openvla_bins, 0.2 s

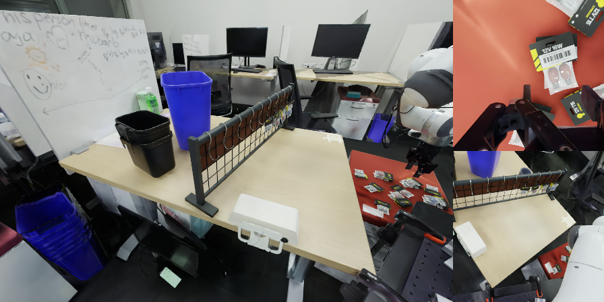R 895 100 872, 1 84 54, -19 53 -82, 58. Camera 460, -1 -84 -54

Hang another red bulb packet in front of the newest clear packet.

128 133 127 128 113 119 168
